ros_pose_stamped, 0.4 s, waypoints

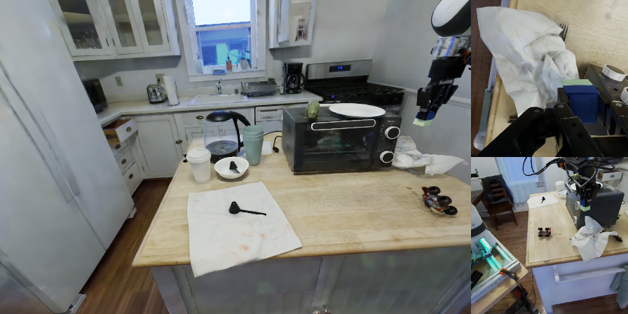R 403 -390 211, 2 1 -100, 36 93 1, 31. Camera 316 473 417, 71 -53 -46, -63 -77 -7
pose: {position: {x: 0.4029, y: -0.3898, z: 0.2113}, orientation: {x: 0.181, y: 0.983, z: 0.006, w: 0.008}}
gripper: {position: 0.0314}

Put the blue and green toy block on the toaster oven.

pose: {position: {x: 0.5668, y: -0.4107, z: 0.2944}, orientation: {x: 0.009, y: 1.000, z: 0.000, w: -0.009}}
gripper: {position: 0.0004}
